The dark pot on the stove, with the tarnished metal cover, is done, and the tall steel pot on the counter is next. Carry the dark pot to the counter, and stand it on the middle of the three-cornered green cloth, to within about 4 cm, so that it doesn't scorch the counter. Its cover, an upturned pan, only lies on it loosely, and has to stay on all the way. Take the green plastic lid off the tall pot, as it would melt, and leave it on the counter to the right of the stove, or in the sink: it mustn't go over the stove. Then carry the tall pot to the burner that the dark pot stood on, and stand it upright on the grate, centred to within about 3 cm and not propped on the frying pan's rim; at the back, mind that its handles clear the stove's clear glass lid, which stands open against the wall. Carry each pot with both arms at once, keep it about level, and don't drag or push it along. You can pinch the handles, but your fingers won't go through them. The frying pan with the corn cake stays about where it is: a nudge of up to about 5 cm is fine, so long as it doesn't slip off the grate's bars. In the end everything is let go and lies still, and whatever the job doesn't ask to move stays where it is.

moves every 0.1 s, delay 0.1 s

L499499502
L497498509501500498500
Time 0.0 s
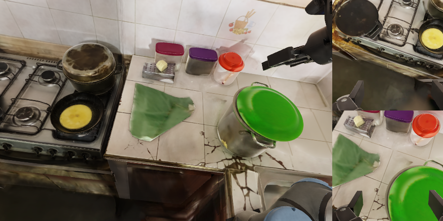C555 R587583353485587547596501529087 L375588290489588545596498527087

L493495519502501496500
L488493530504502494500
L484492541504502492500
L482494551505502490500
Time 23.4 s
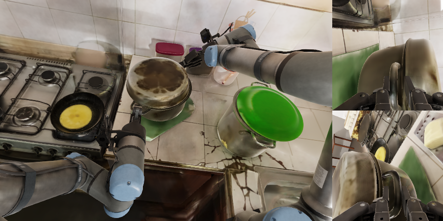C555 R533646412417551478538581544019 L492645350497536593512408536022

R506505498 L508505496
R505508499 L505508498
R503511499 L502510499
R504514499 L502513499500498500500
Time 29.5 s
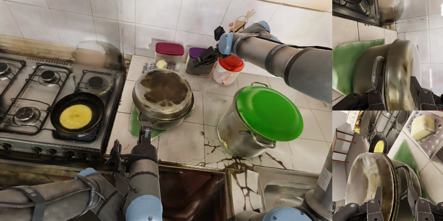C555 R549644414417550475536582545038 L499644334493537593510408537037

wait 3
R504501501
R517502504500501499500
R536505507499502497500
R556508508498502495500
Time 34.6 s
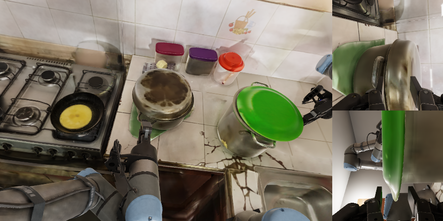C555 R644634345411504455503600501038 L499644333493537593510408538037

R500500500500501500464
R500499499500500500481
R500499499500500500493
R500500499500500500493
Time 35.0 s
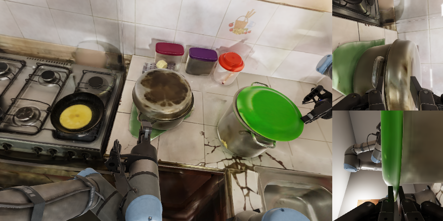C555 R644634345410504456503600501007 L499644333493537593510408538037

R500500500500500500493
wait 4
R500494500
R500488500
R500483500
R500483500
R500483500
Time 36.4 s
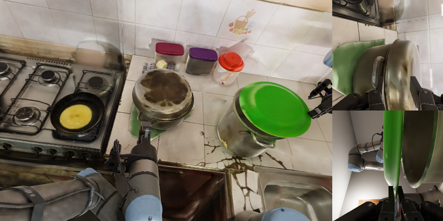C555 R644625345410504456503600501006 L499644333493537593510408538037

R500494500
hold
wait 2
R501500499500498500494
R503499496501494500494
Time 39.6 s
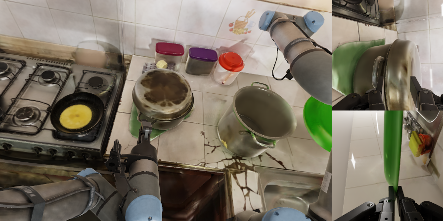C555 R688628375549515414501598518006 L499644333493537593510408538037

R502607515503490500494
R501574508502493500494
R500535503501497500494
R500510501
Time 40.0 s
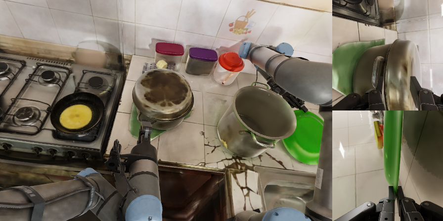C555 R689668381559519422500597523006 L499644333493537593510408538037

hold
hold
hold
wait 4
R504505498504499506540
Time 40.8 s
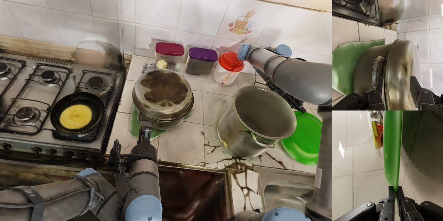C555 R689669381559519422500597524006 L499644333493537593510408538037

R507510496508498512540
R507507496507498511540
R503507499508499511530
R501511500509499512517
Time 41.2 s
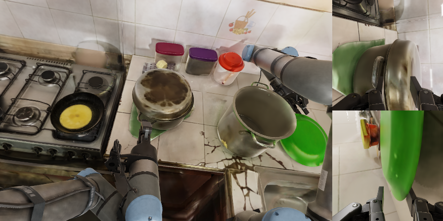C555 R691672380558531424488595530040 L499644333493537593510408538037

R501510500508499511500
R501508501507498511500
R500509503508498513500
R496509506514499516500
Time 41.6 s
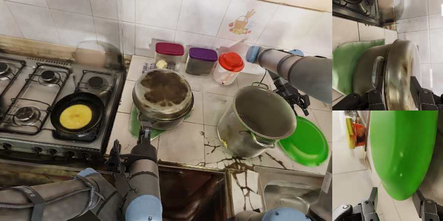C555 R691677380553546429475589538050 L499644333493537593510408538037

R493505511517500514500
R490501514515500510500
R490500514512499508500
R490499514509500506500
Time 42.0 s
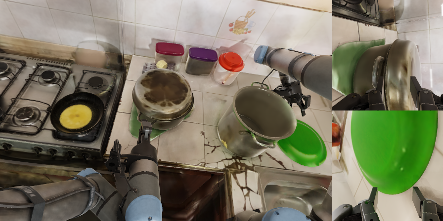C555 R689679384544566439461575553050 L499644333493537593510408538037

R491499513508500506500
R494499510506500504500
R497492506506500504500
R498486503505500504500
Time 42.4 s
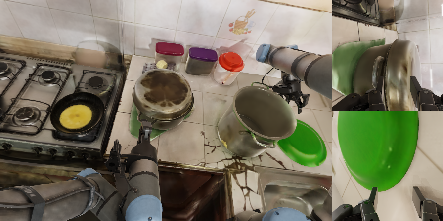C555 R686680388540573445457568559050 L499644333493537593510408538037

R498481502506500504500
R498482503506499504500
R498482502506500504500
R499482503505500504500
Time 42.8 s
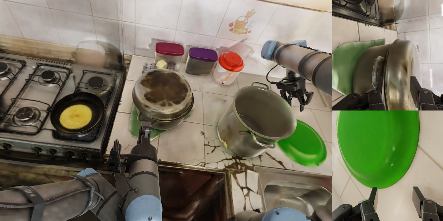C555 R685674389536579451453561564050 L499644333493537593510408538037

R499483502505500503500
R500489502504500502500
R500494501
R500498500
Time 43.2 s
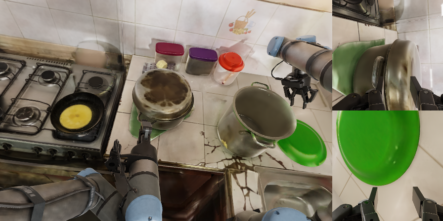C555 R685670389533583455451556567050 L499644333493537593510408538037

R500498500
R500498501
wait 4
R496498500500501501500
R485494500502507503500
R470487500505515506500
R454478502508523509500
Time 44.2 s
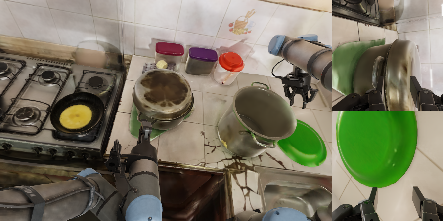C555 R682668389528584454453554570050 L499644333493537593510408538037

R442469503508529512500
R432459504507534514500
R427450505505537516500
R425443506503538517500
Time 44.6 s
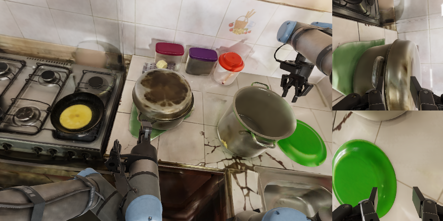C555 R661656390499590457475541588050 L499644333493537593510408538037

R428439508501536517500
R435438507499533516500
R446442507497528514500
R459453505497522511500
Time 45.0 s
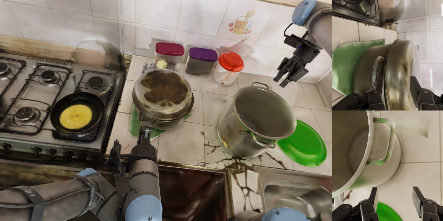C555 R638638392466588465504538592050 L499644333493537593510408538037

R475470503497514507500
R489486501499507503500
R498497500
hold
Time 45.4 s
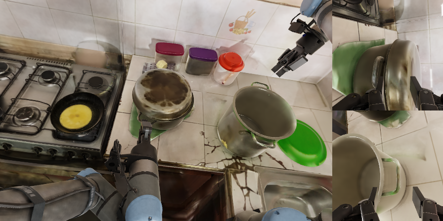C555 R627625393451582471519542589050 L499644333493537593510408538037

hold
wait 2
L514500501500503498500
L551499504500510495500
L602497503499521490500
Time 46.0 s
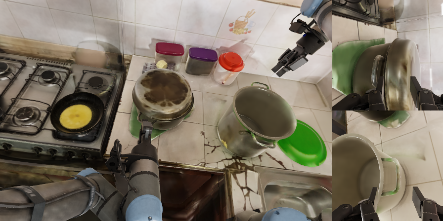C555 R627625393451582472519542589050 L502644334495537593510408537037

L647493494498530487500
L605495491498522490500
L617492478498524490500
L627489464497527489500
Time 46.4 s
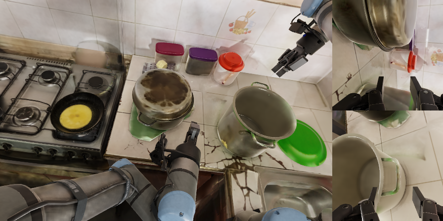C555 R627625393451582472519542589050 L543641333527537589508407536037

L614488467498524490500
L596489460497521492500
L581490459497519493500
L585488456497520493500
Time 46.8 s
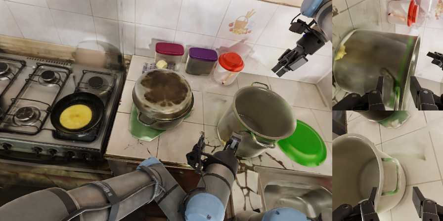C555 R627625393451582472519542589050 L581637321555534576507407536037

L538497477499509497500
L510501493
L500502499
hold
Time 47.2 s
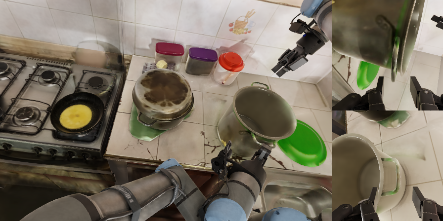C555 R627625393451582472519542589050 L596634313565532569508407536037

hold
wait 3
R496504498500500500520 L502501503500500500510
R493508496500500500520 L504500505500500500510
R489511494500499500519 L505498507500500500510
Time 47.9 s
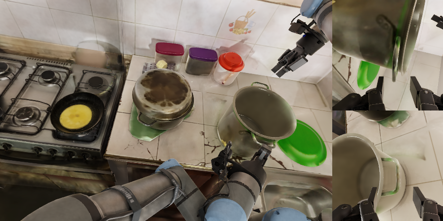C555 R627625393451582472519542589051 L597635313565532568508407536037

R489511494500499500505 L504498508
R489512494 L504498508
R490511494 L504499508
R490510495 L504498507
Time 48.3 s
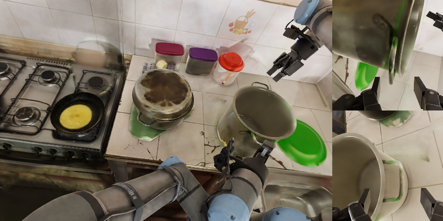C555 R623630390451582471519542589070 L599634315565532568508407536047

R490509495 L503498507
R493506497 L502499505
R495506497 L503501505
R495506498 L505503506
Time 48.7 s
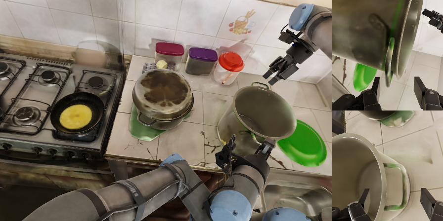C555 R621633389451582471519542589070 L600634317565532568508407536047

R494507497 L506503508
R494506498 L506503508
R495506498 L505502507
R495506498 L505502506
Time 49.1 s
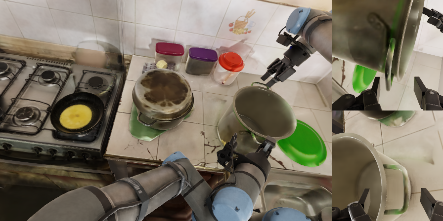C555 R619636388451582471519542589070 L602635319565532568508407536047

R496505499 L504502506
R496504499 L503502505
R496504499 L503502505
R496504498 L503501504
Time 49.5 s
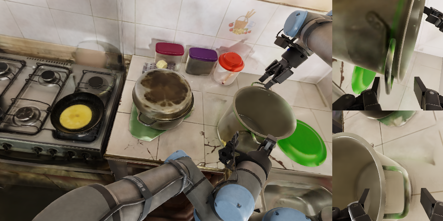C555 R618637387451582471519542589070 L603635321565532568508407536047

R497503499 L503501505
R497502499 L502501504
R497502500 L502501504
R497502499 L502501503
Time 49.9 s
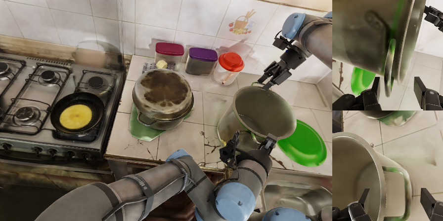C555 R617639387451582471519542589070 L604636322565532568508407536047

R498502500 L502501503
R498502499 L501501503
R498502500 L501501503
R497502499 L501501504
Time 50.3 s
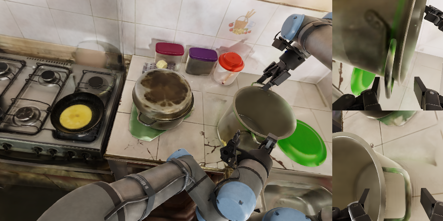C555 R617640387451582471519542589070 L605636322565532568508407536047

R497502499 L502501504
R497502499 L502500504
R498502500 L502500503
R498502500 L501501503
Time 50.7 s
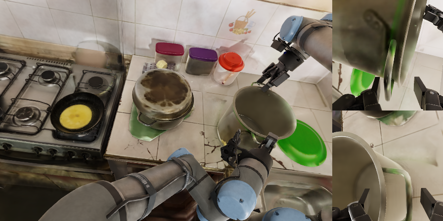C555 R616640386451582471519542589070 L606637323565532568508407536047

R497502499 L501501503
R497502499 L501501503
hold
hold
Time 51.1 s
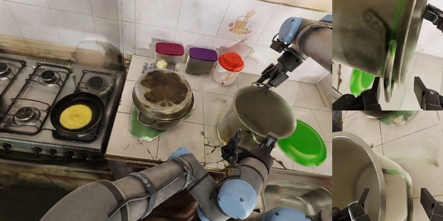C555 R616641386451582471519542589070 L606637324565532568508407536047

hold
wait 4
R500499500500500500460 L500500500500500500486
R500499500500500500460 L500500500500500500486
R500500500500500500460 L500500500500500500487
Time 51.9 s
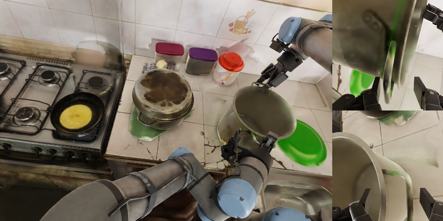C555 R616641386451582471519542589059 L606637324565532568508407536041

R500500500500500500460
R500500500500500500460
R500500500500500500460
R500500500500500500460
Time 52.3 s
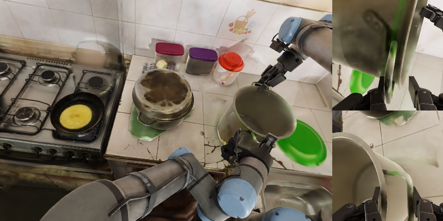C555 R616641386451582471519542589042 L606637324565532568508407537034

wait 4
R500494500 L500493500
R500488500 L500487500
R500482500 L500482500
R500482500 L500480500
R500482500 L500480500
